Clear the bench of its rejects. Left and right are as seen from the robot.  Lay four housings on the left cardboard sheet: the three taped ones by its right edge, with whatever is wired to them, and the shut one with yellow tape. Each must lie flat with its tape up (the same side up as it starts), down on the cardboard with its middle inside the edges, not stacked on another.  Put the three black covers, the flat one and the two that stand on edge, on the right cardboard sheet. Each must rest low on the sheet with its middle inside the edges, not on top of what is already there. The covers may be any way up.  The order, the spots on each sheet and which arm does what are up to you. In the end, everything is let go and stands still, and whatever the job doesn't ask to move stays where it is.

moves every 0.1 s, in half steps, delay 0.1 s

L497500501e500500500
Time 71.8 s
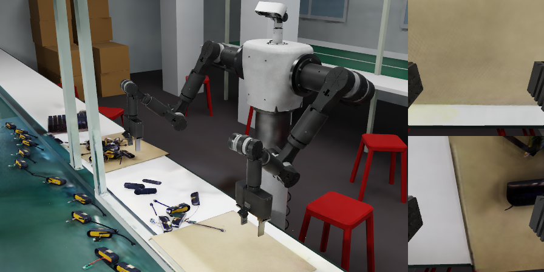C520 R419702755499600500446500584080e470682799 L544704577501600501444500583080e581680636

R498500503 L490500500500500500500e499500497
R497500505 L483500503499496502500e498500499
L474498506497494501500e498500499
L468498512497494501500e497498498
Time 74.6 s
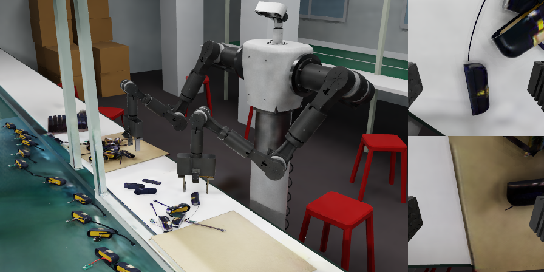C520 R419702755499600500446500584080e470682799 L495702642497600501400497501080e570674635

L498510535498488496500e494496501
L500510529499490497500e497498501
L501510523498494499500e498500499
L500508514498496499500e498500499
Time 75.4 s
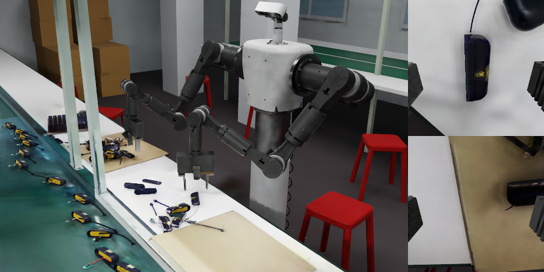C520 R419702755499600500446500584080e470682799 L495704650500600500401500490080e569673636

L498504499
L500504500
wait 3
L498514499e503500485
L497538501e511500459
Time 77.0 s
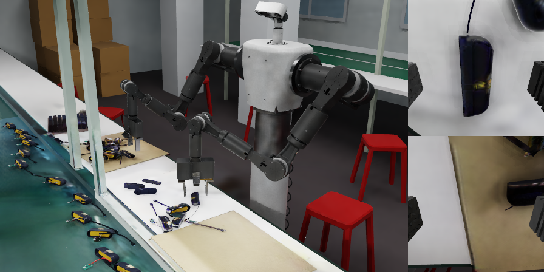C520 R419702755499600500446500584080e470682799 L495711651500600500400500491072e570673629

L501518523500502500491
L500518524e498498492
L500516522e498496489
L500520507
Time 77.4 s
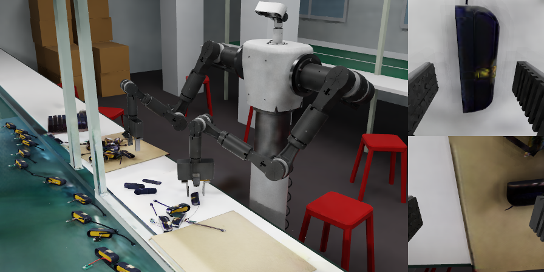C520 R419702755499600500446500584080e470682799 L495714656500600501400500491056e571673630

L501526503
L503530499
L503520499
L503510499500500500489
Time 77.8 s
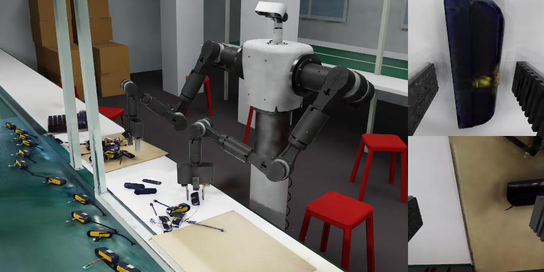C520 R419702755499600500446500584080e470682799 L495719657499600500400499491056e572674629

L500508500500502500489
L500506500500502500460
L500502500500500500460
L500500500500500500467
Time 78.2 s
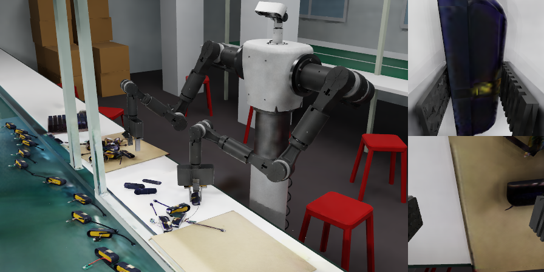C520 R419702755499600500446500584080e470682799 L495720657499600500400499492034e572674629

L500500500500500500467
L500502500500500500467
L500490500
L502476501
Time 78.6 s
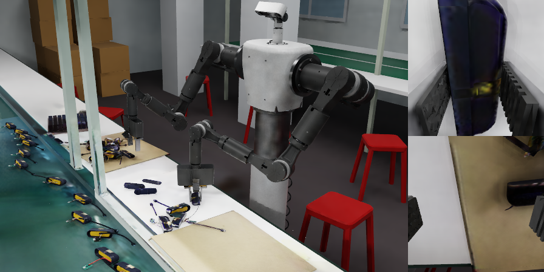C520 R419702755499600500446500584080e470682799 L495720657499600500400499492034e572674629

L499472502
L497470501e488486489
L497478501e489488488
L497476498
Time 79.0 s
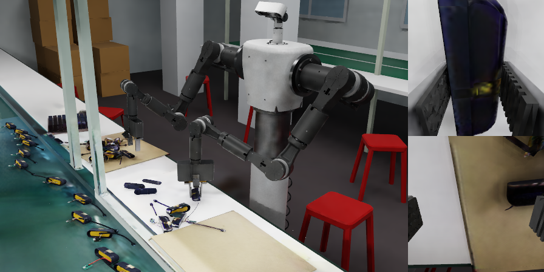C520 R419702755499600500446500584080e470682799 L495715657499600501400499492034e570673629

L499472497
L498472499
L497472501
L497476501
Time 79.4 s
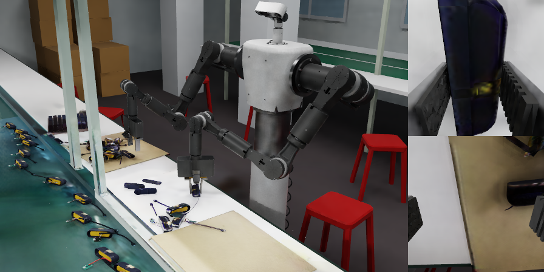C520 R419702755499600500446500584080e470682799 L495710656499600500400499492034e569671628

L497488501
hold
hold
hold
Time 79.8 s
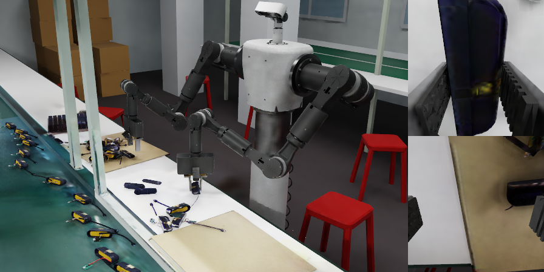C520 R419702755499600500446500584080e470682799 L495708656499600500400499492034e569671627

L513506480501496498490e515510488
L550522425504488498490e554534457
L599538361507478497490e607558420
L638540321504472498490e645562400
L656526313497474498490e657548401
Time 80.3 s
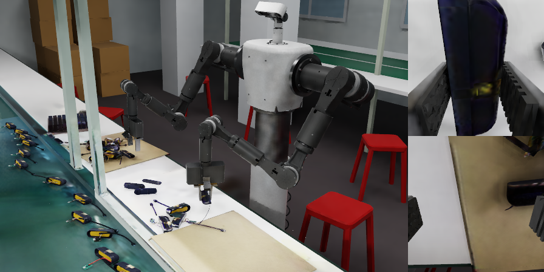C520 R419702755499600500446500584080e470682799 L508711637499600504402500481034e582677617

L644510341493478500490e641528417
L597502399493486500490e595512449
L542502459e539504478
L508500491
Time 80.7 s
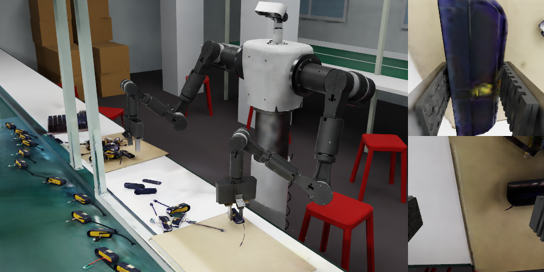C520 R419702755499600500446500584080e470682799 L533713609500600500405500468034e606683603

hold
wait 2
L500514500
L500524500
L503528499
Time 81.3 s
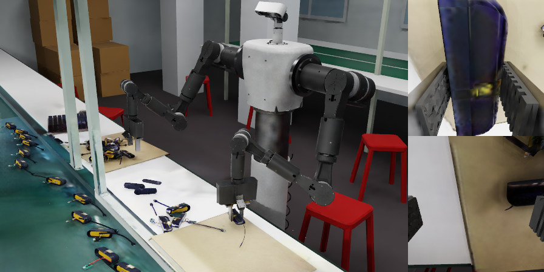C520 R419702755499600500446500584080e470682799 L533714610499600500405499468034e607684602

L503522499
L503514499
L502512501
L502506501500500500524
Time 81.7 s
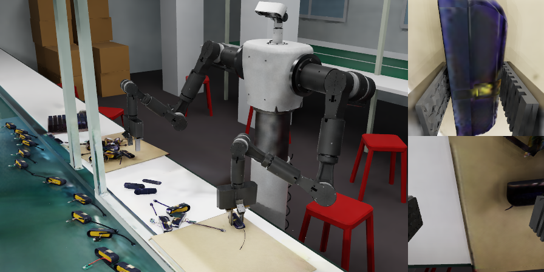C520 R419702755499600500446500584080e470682799 L533719610500600500405500468034e609685603

L503500499500500500524
L501488498500500500517
L500476500
L498472499
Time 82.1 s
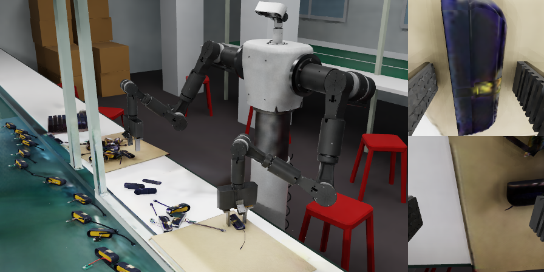C520 R419702755499600500446500584080e470682799 L533718609500600500405500468057e609685603

L498472499
L497470501e484498509
L497470501e483500510
L496472502
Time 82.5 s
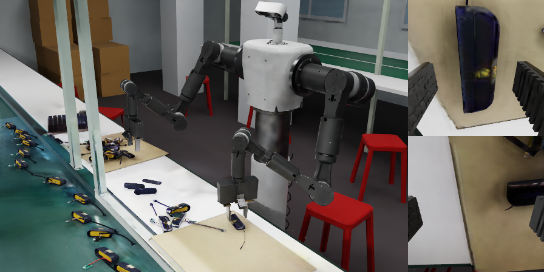C520 R419702755499600500446500584080e470682799 L533712609500600500405500468057e606684603

L497472501
L498484499
L498484499500500500508
L500476500500500500508
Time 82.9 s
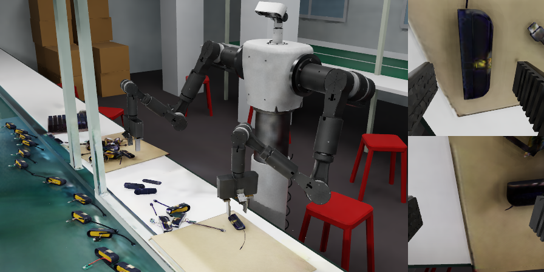C520 R419702755499600500446500584080e470682799 L533707609500600500405500468060e604683604

L497482501
L497494505e492506519
L498500506
Le503498492
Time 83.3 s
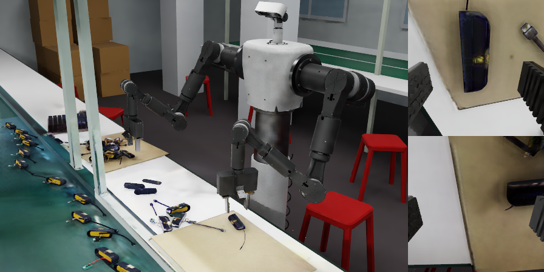C520 R419702755499600500446500584080e470682799 L533704609500600500405500468065e601684608

Le504494483
Le506492480
Le505494482
L493502503500504500500e493500507
L475504512501514498500e478494507
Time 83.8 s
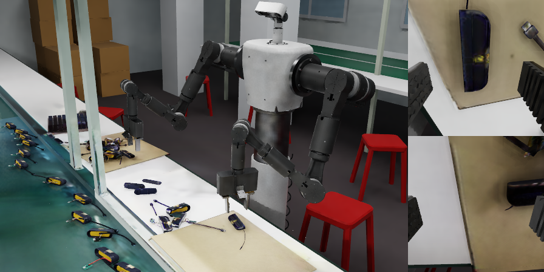C520 R419702755499600500446500584080e470682799 L533704610499600500405500469065e600684610

L452506528502528497500e458484505
L430508539501540496500e439474507
L415508547500548493500e424464509
L408506554498556492500e413452511
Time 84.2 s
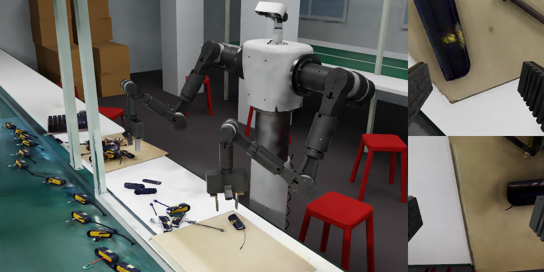C520 R419702755499600500446500584080e470682799 L522707616503600500400503493065e591680611

L404502556497560491500e408442515
L404498556495562489500e403434519
L409496549493560488500e407428524
L415492539491558489500e411422524
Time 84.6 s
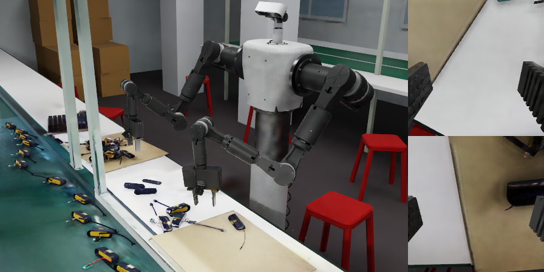C520 R419702755499600500446500584080e470682799 L502708627511599495409512539065e572668614

L425488532491554489500e420422525
L436486520491548489500e430424528
L446484509490540490500e440432527
L454482503490532490500e453440524
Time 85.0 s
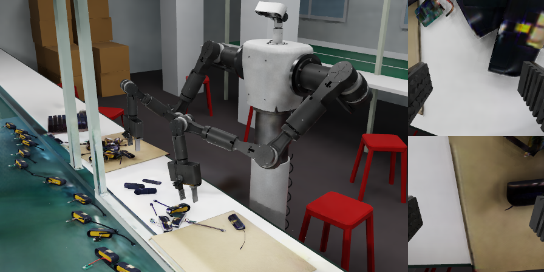C520 R419702755499600500446500584080e470682799 L488707633515597484432522570065e557654619

L467484502492524494500e465454520
L480488501495514497500e482474512
L493494500e492490504
L497496501
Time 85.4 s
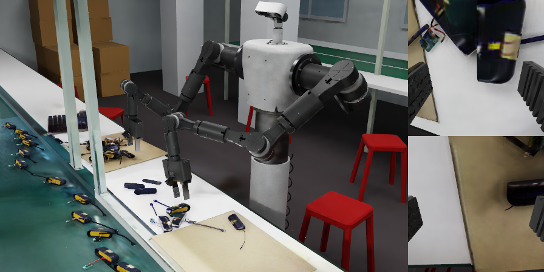C520 R419702755499600500446500584080e470682799 L482705633517596477445529578065e551645622

hold
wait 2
L498512506
L496522509
L498526511
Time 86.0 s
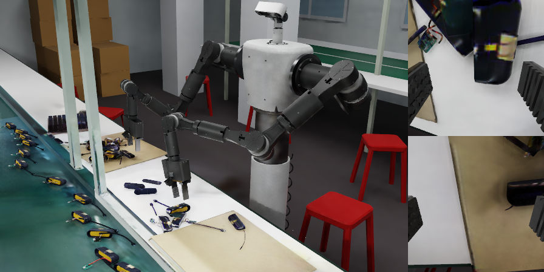C520 R419702755499600500446500584080e470682799 L481706634517596477445528578065e550645623

L498518506e505518521
L501518503e505522521
L502528508
L501530506
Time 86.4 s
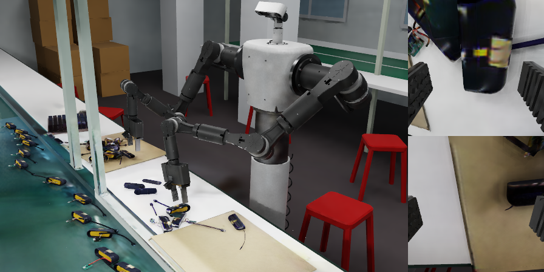C520 R419702755499600500446500584080e470682799 L481711635516596477445528579065e551648626

L502528501
L502524501
L502516501500498500488
L502510501500498500488
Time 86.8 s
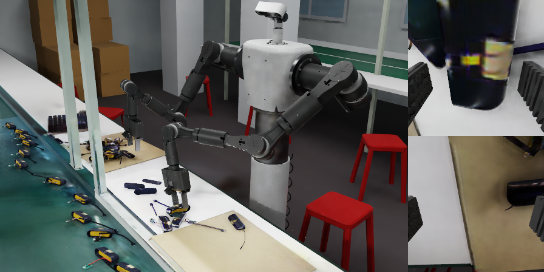C520 R419702755499600500446500584080e470682799 L481716635517596477445528578061e551649628

L500506500500500500460e505510511
L500502500500500500460e503510509
L501502506502500501460
L501500503500500500460
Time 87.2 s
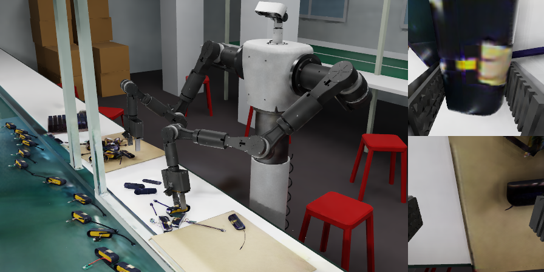C520 R419702755499600500446500584080e470682799 L481717635516596476444529578042e552650629

L502502501500500500460
L494496508
L491492513
L493494510
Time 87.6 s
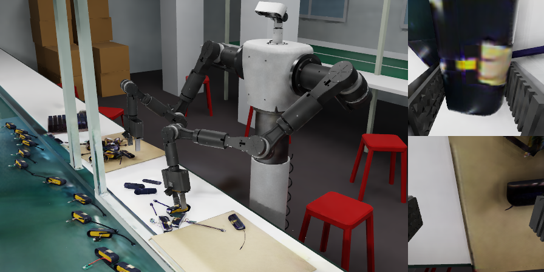C520 R419702755499600500446500584080e470682799 L481717636516596477445529578042e552650629

L498486503
L499476502
L497470501
L496470502
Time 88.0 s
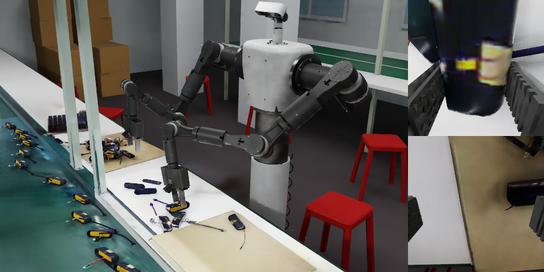C520 R419702755499600500446500584080e470682799 L480714637516596477445528578042e551649630

L497472501
L497472501
L497480501
L497492501
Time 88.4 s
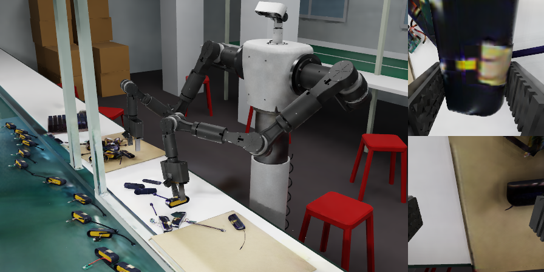C520 R419702755499600500446500584080e470682799 L480708637516596477445528578042e550647630

hold
hold
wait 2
L503500495500496500490e502502497
L513500477503488499490e511514488
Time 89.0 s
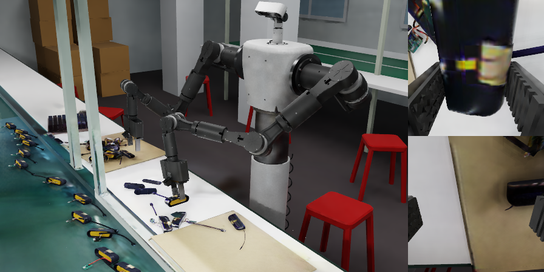C520 R419702755499600500446500584080e470682799 L479707637516596477444528578042e550648629

L525502452507478500490e523528477
L542506427509466501490e536542464
L558508404507454500490e548550458
L575510382507446500490e556554456
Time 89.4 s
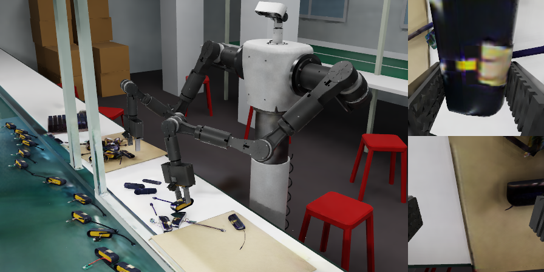C520 R419702755499600500446500584080e470682799 L486707625519597485429524566042e555653624

L595510366507438500490e567560454
L616510354504432498490e575560454
L633508351499430497490e578556456
L646506360498430496490e579552462
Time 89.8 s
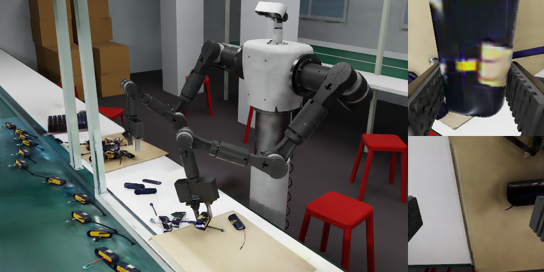C520 R419702755499600500446500584080e470682799 L507708596524597499406524526042e569665615

L654504372496434495490e577544465
L647500394496440495490e571538473
L631498417496448495490e558528479
L600496442495460497490e543520486
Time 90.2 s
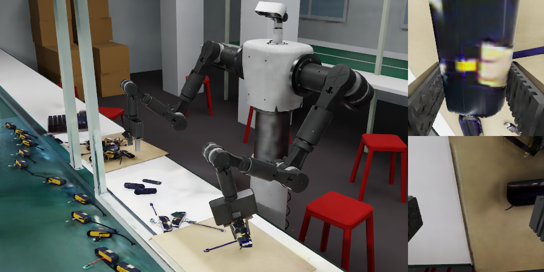C520 R419702755499600500446500584080e470682799 L538708571526596508406527480042e583673609

L560498468497478498490e527512492
L524500490500492500490e511504495
L504502498
hold
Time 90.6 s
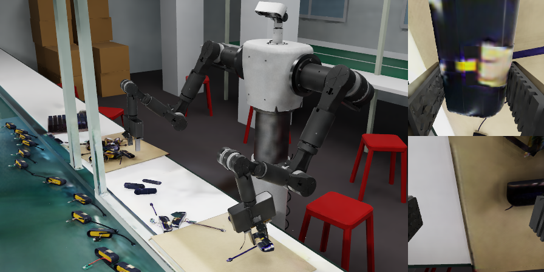C520 R419702755499600500446500584080e470682799 L549707565526596510410528466042e589676607

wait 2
L503512499
L503524499
L503528499
L503528499
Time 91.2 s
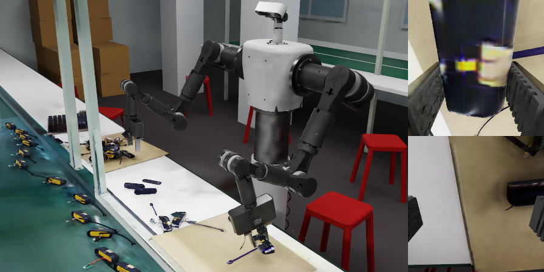C520 R419702755499600500446500584080e470682799 L549711565526596510410528465042e590677607

L503526499
L503520499
L503516499
L502514501
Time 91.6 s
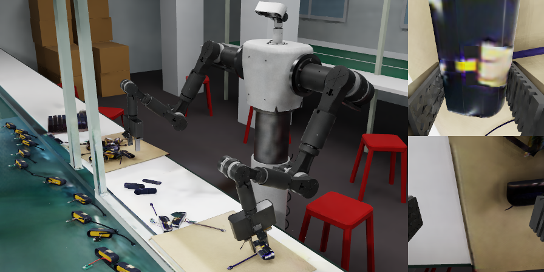C520 R419702755499600500446500584080e470682799 L550715565526596510410528465042e591678608

L502506501499500497514
L500498500499500497514
L500486500500502500509
L500476500
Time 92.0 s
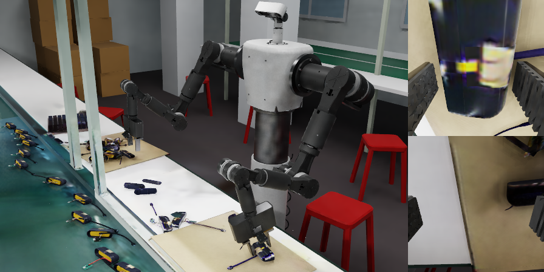C520 R419702755499600500446500584080e470682799 L550716565527596510411529465057e591678608

L498472499
L498472499
L498472499500500500491
L498472499500500500491
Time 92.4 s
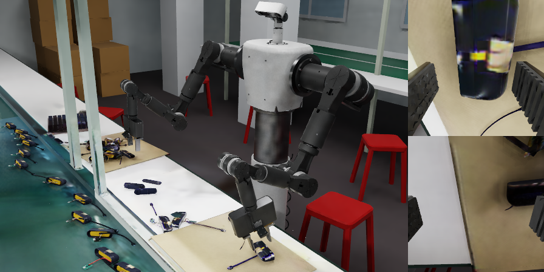C520 R419702755499600500446500584080e470682799 L550710565527596510411529465053e590677607

L498484499
hold
hold
hold
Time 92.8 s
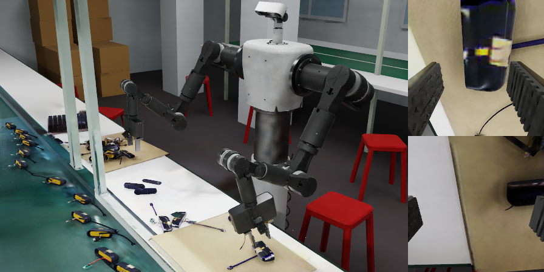C520 R419702755499600500446500584080e470682799 L550707565527596510411529465048e589676607

L486502503499500502500e494498501
L446508509498502506500e478488504
L396516521499506509500e456476509
L355518539498508513500e435462514
L329516556496508517500e424452519
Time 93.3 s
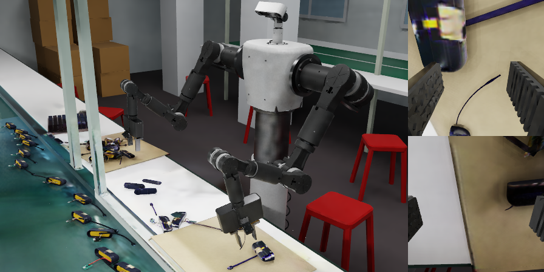C520 R419702755499600500446500584080e470682799 L535710568522597508408523467048e583672608

L315508570496508517500e417442523
L317502581496508517500e416432525
L331494586493508517500e422432527
L355490583493506514500e432434529
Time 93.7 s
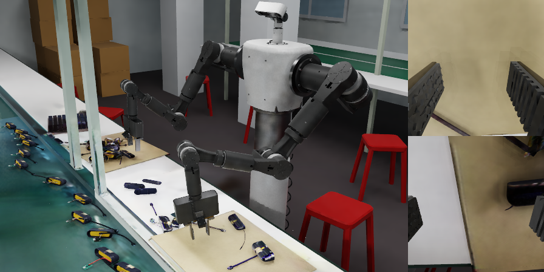C520 R419702755499600500446500584080e470682799 L496713582509600504405509471048e567660612

L382490570495502511500e440438527
L415488554496502509500e457452521
L450490534498502506500e477472513
L483496515e491488506
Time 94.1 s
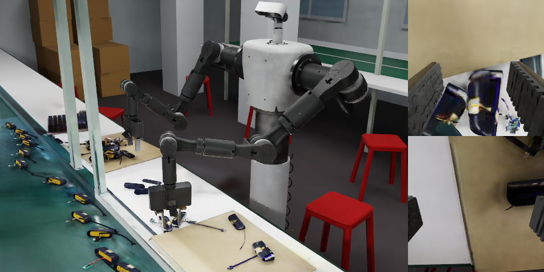C520 R419702755499600500446500584080e470682799 L474711596500600500404500473048e556649617

L496498502
hold
hold
hold
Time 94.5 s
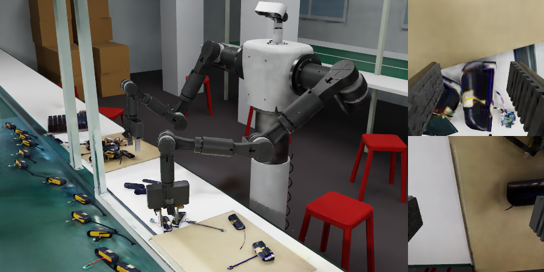C520 R419702755499600500446500584080e470682799 L472711596500600500404500473048e555648618

L499518502500504500500e499502504
L496552502500510500500e499504512
L498558503500510500500e498504511
L502530504e501504506
L502506501
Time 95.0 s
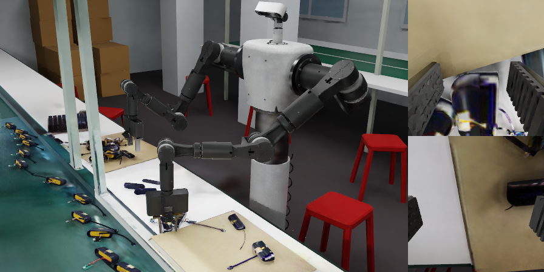C520 R419702755499600500446500584080e470682799 L471719597499600500402499478048e555649619

hold
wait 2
L497500512500496500500e497498505
L489502534500488500500e494498513
L489502538500488500500e493498514
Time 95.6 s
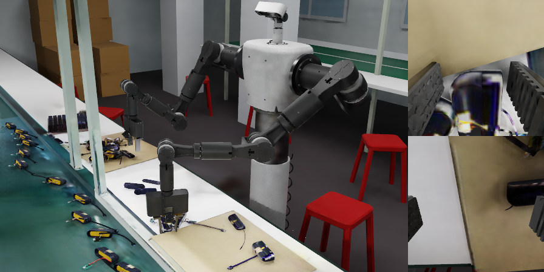C520 R419702755499600500446500584080e470682799 L470719600499600500404499473048e554649620

L495500521e496500509
L498500506
hold
hold
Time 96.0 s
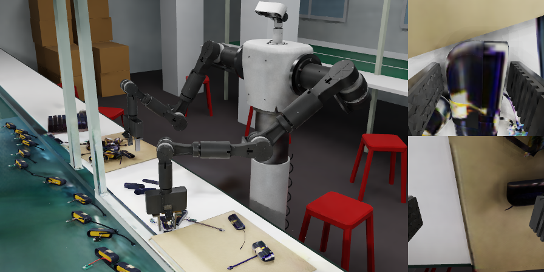C520 R419702755499600500446500584080e470682799 L470720603500600500404500472048e554649621

hold
hold
L500500500500500500460
L500500500500500500460
L500500500500500500464
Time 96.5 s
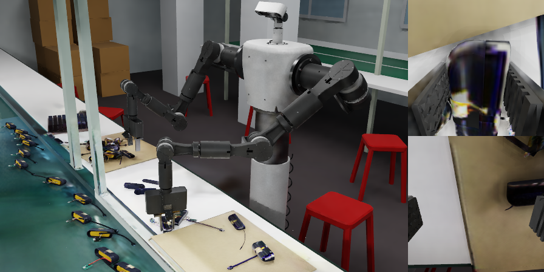C520 R419702755499600500446500584080e470682799 L470720603500600500404500472036e554649622

L500500500500500500464
L500500500500500500464
L501488498
L501476498
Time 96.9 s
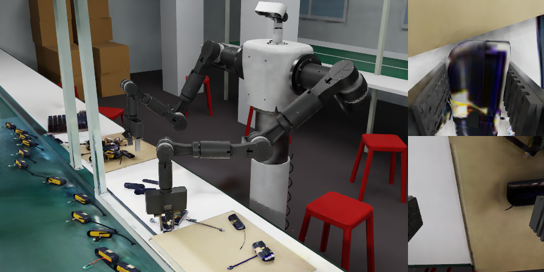C520 R419702755499600500446500584080e470682799 L470719603500600500404500472036e554649621

L498472499
L498472499e502490475
L498478499e504490469
L503478488
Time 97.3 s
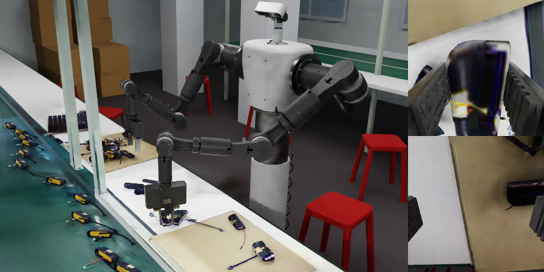C520 R419702755499600500446500584080e470682799 L469714604499600501404500472036e554648619

L502474494
L499472497
L499472497e500486476
L499478497e502484472
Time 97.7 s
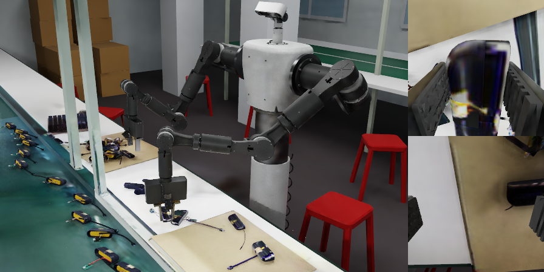C520 R419702755499600500446500584080e470682799 L470709603499600501404500472036e554647617

L501488488
L499496494
L500500500
hold
